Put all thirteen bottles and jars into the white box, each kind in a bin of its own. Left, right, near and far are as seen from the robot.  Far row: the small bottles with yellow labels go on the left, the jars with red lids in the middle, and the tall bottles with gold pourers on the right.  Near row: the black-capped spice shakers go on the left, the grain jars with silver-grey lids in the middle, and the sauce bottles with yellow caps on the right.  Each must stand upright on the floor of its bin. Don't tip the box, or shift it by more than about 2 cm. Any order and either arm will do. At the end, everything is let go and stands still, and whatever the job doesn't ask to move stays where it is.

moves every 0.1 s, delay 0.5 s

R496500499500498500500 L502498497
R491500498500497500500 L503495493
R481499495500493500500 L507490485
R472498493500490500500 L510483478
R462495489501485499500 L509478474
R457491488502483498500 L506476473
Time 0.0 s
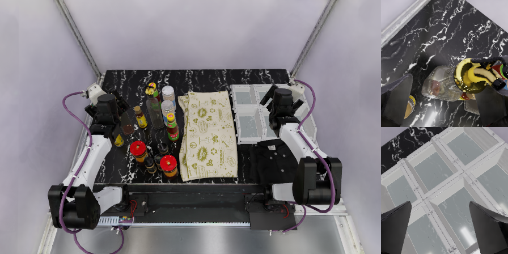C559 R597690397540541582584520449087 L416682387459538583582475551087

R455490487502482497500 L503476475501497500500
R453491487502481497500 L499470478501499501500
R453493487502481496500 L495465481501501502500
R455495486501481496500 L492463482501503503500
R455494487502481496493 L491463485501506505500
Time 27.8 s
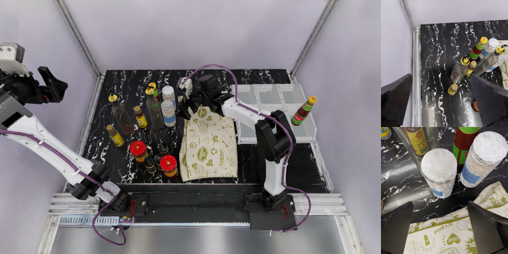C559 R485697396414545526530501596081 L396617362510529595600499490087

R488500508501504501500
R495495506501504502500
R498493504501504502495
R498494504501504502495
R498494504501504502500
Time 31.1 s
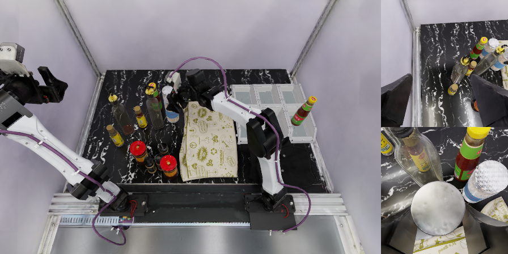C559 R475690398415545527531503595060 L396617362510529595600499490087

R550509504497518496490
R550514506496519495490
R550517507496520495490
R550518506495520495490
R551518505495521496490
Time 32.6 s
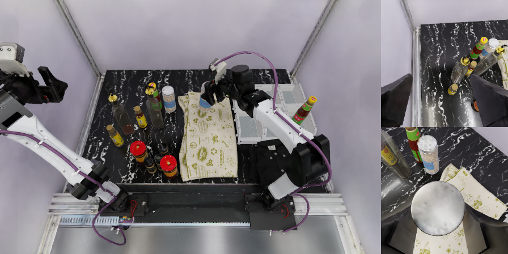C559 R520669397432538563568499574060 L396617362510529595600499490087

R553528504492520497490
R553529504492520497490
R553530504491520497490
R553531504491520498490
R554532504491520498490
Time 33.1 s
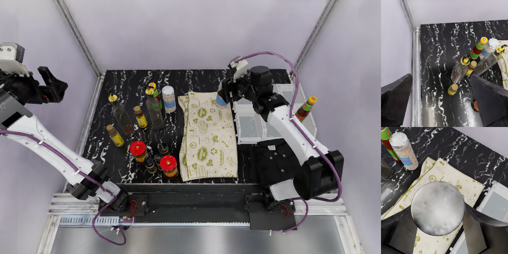C559 R538665397446538575581499559060 L396617362510529595600499490087

R554533504491521498490
R553534503491520498490
R553534503491520499490
R554535503491520499490
R554535503492520499490
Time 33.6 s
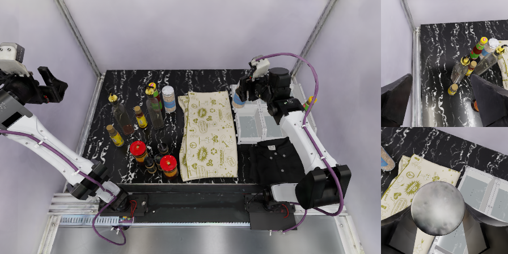C559 R557664397461538584591500542060 L396617362510529595600499490087

R554538503492520500490
R553540503492520500490
R550539503493519500490
R538534505494515500490
R533532506495513500490
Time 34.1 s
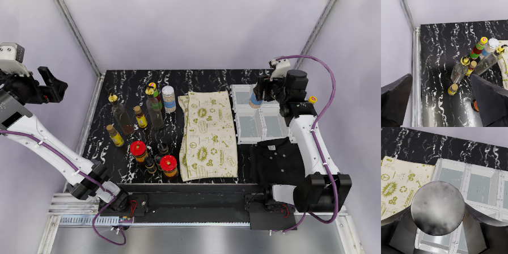C559 R574664397477538589597500525060 L396617362510529595600499490087

R529530507496512500490
R528532507496511500490
R525533507495510500490
R522533507495510500490
R520532507495509500490
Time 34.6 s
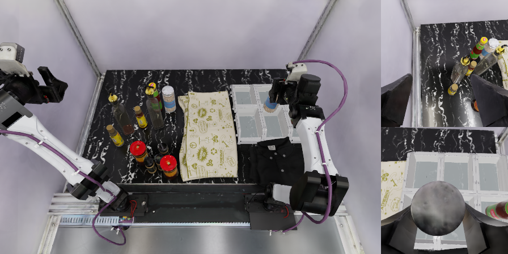C559 R591669396494542591600501506060 L396617362510529595600499490087

R519533508495509500490
R520534507495509501490
R518533507495508501490
R518534507494508501490
R518534507494508501490
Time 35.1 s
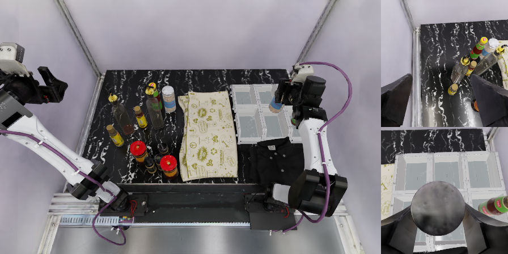C559 R596670396500541591600500500060 L396617362510529595600499490087

R515533507494507501490
R513534507494507501490
R511534507493506501490
R511534507493506501490
R511534507493506501490
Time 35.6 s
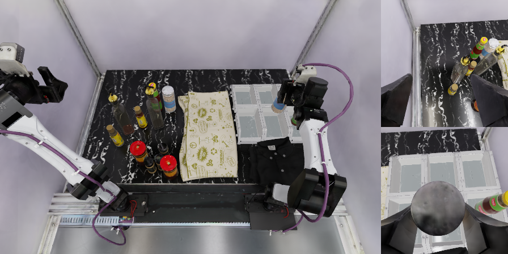C559 R599671395503540592600501497060 L396617362510529595600499490087

R511534507493506501490
R510532506493505501490
R507523503495504500490
R503508502
R501496501
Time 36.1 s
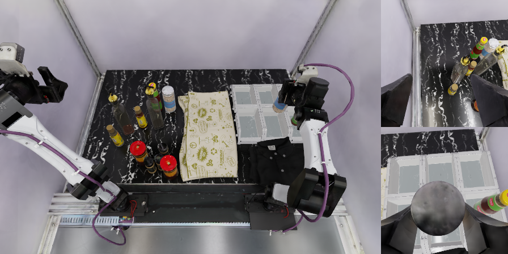C559 R600671396504539592600501495060 L396617362510529595600499490087

R499493502
R498494501
R497496500
R497497499
R497497499
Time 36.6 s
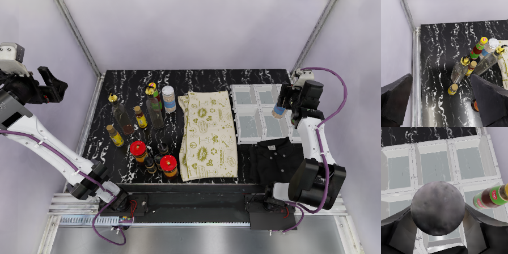C559 R603681397509546588599501490060 L396617362510529595600499490087

R498497499
R498497499
R499497499
R498497499
R499497499
R499498499
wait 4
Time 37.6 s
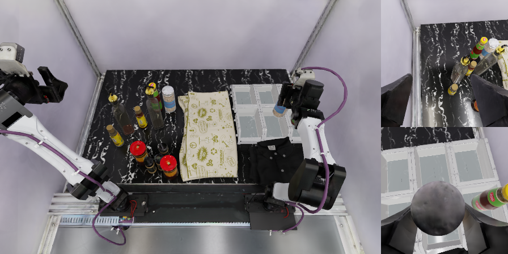C559 R604680397509545589599500490060 L396617362510529595600499490087

R500506501
R501511502
R501521503501500500490
R501531504
R502542507
R504545511501499500490
R506540518503499499490
R506536521504499499490
R505531517503499499490
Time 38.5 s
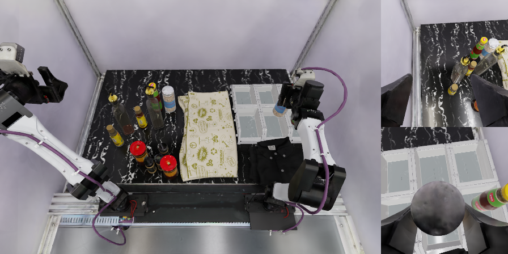C559 R603682397509544589599500490060 L396617362510529595600499490087

R504526512503499499490
R503528507
R501533503501499500490
R499537495494499502490
R497537487489499503490
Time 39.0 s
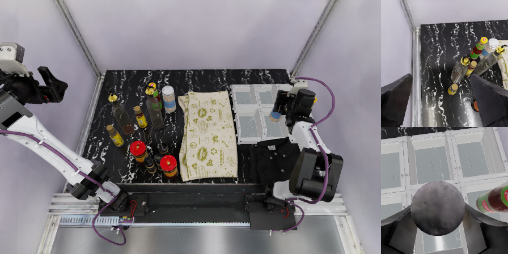C559 R604696400509545589599500490060 L396617362510529595600499490087

R498527489490499503523
R498522490492499502523
R499519492494499502522
R499518492494500502500
R499519492494500502500
